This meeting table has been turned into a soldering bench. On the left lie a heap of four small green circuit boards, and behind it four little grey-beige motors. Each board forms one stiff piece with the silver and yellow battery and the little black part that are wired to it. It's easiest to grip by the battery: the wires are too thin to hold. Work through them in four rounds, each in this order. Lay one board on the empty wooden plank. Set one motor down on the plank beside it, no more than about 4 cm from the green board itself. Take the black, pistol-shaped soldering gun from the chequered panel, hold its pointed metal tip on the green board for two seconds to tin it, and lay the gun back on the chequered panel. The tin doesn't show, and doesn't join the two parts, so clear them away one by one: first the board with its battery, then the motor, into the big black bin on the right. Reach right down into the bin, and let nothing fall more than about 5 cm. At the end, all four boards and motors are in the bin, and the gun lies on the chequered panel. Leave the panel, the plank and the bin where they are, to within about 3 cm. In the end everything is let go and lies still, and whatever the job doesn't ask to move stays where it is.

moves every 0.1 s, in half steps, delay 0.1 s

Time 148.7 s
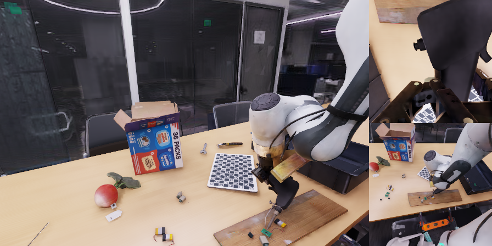C519 R581606391531590530414540470045e606459312

R502504499
R503502498
hold
hold
hold
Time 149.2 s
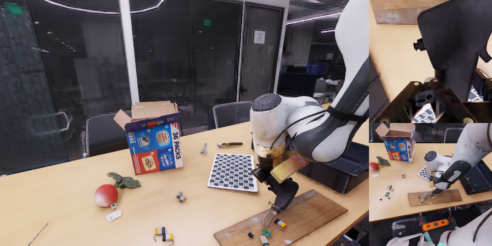C519 R581607392530590530413539471045e606459313

R499498496
R499498496
R499498496
R500498497
hold
hold
hold
R499498498
R499500498
hold
R499502498
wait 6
R500502497
hold
R500504497
R500504497
R500504497
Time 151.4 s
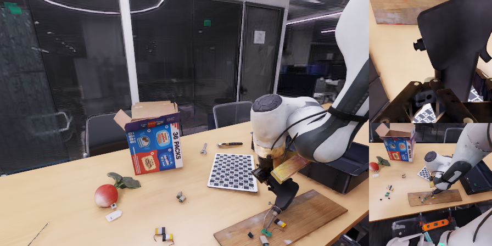C519 R581607391530590531413539471045e606459313

R500504497
R500504497
R500504497
R502504499
hold
hold
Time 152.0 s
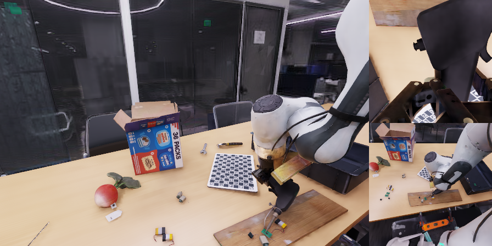C519 R581608391530590530413539471045e606459313

R499500506
R499500506
R499500506
R499500506
R499500506
R499500506
R499500506
R499500506
R499500506
R499500506
R499500506
R499500506
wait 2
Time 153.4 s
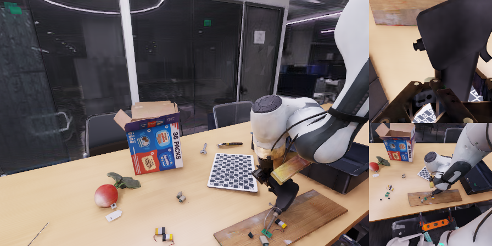C519 R581608391530590531413539471044e606460313

hold
hold
hold
R500472500
R498446501
R482440523491500504490
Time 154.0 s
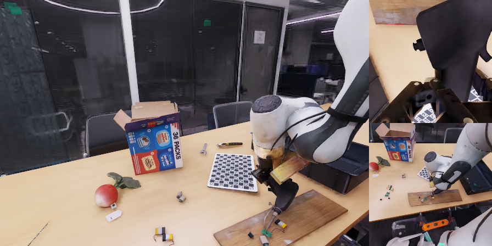C519 R580607392530590531412539471044e606460313

R470438541484500509490
R458454559482500510490
R452476568481500508490
R446500570482500505490
R442518570481500504490
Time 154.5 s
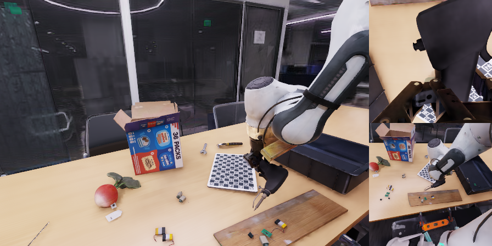C519 R574599403523595523409529469044e605460315

R439530573482500503490
R438534575482500503490
R438536575483500504490
R438534575483500504490
R437536574483502504490
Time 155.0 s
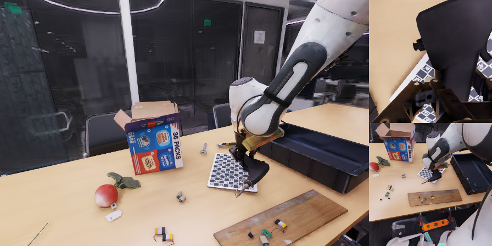C519 R565604416519597517408524468044e598467325

R436536572482502505490
R433540572480500507490
R433542572479500508490
R437548564478500511490
R443550555476502512490
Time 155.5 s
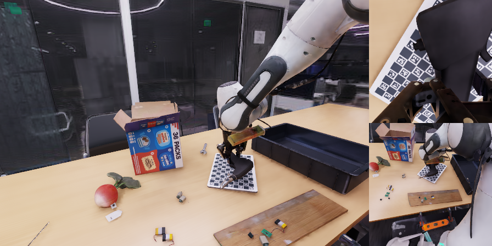C519 R555610430515598509407518468044e593478338

R451546542478500511490
R461544525481500508490
R468540510486500505490
R473536497490498502490
R476528490491498501490
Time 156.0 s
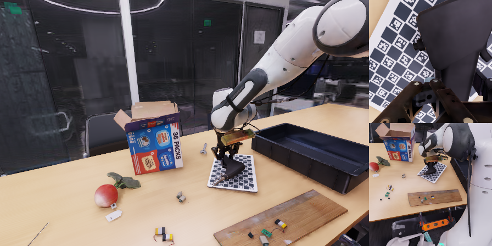C519 R551618438511599502406511468044e591489347

R476522487491498501490
R479518488492498503490
R481516487492498503490
R481514487492498503490
R482512485494498502490
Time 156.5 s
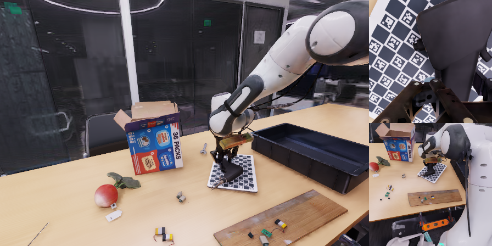C519 R550623439511599501406511468044e590492350

R481510487494500502490
R482506485495500503490
R482504488495500503490
R484500487495500503490
R482500488495500503490
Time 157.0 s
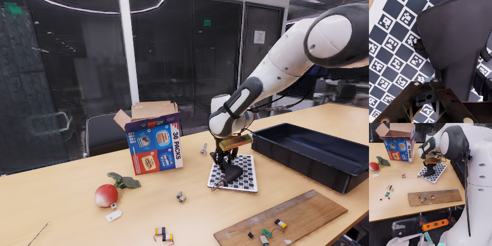C519 R550625439512599501406511467044e590493350

R482500485495500503490
R482500485495500503490
R485500486
R490500490
R495500493
R499500496
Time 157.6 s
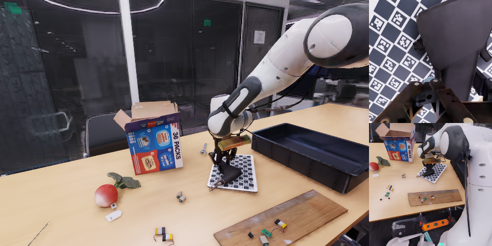C519 R548625437509600499406508467044e589493350

hold
hold
hold
hold
hold
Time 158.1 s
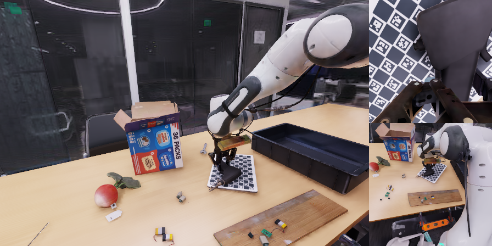C519 R548625437510600498406509467044e589493350

hold
R504500502500500500527
R504498502500500500527
R503498500500500500527
R503498500500500500521
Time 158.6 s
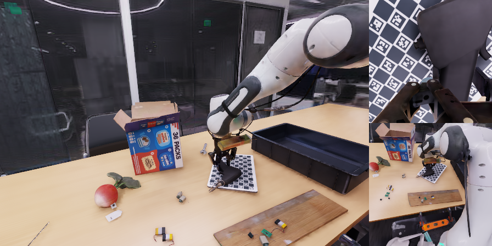C519 R548624437510600499406509467059e589493350

R499474496499500498512
R498450494
R501432477500510500500
R506422459501520502500
R516432432503534500500
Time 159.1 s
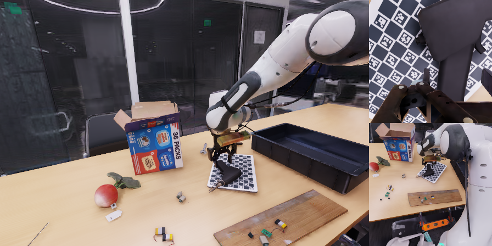C519 R546618437509600498405508469071e590490348

R528446407503544500500
R535462387503546500500
R538470380504546502500
R540478379507544503500
R541482381508540504500
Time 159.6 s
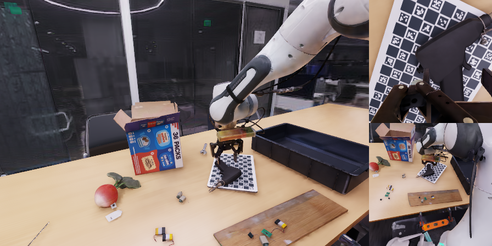C519 R549611425509599496401509491071e592480340

R541486381508540504500
R541488381508540504500
R541488381508542504500
R539486382508544504500
R538486383509544506500
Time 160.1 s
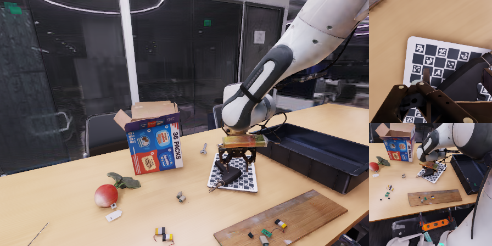C519 R555610407508600495401508515071e595470329

R536486384509546506500
R536486384509546506500
R536486384509546506500
R534484385509546506500
R535484387509546506500
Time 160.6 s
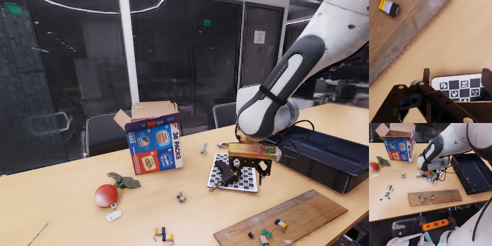C519 R561610388506600495409507541071e600463319

R535484387510546508500
R535484390510544508500
R527484417509532506500
R523484425509530506500
R520484435509528506500
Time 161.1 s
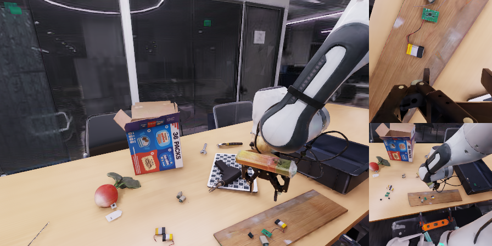C519 R566609372503600495421506562071e607458308

R520486437509526506500
R516488447508520504500
R514488454510518503500
R511488460510516503500
R509490464510514503500
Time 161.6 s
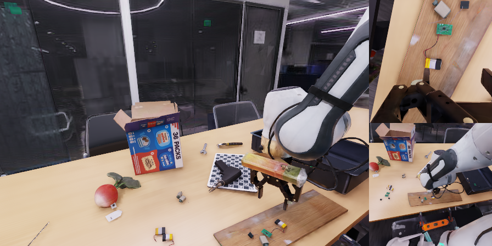C519 R569608363502600496431505572071e611456302

R507490468510512503500
R505490469510510503500
R506490471510510503500
R506490471510510503500
R506492477510508503500
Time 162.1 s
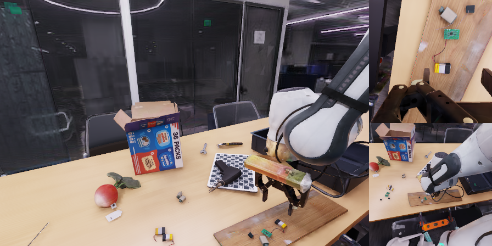C519 R570608359502600496436504577071e613455299

R503492483510504503500
R502492489508502504500
R501492492507502503500
R500492493507502503500
R500492493507502503500
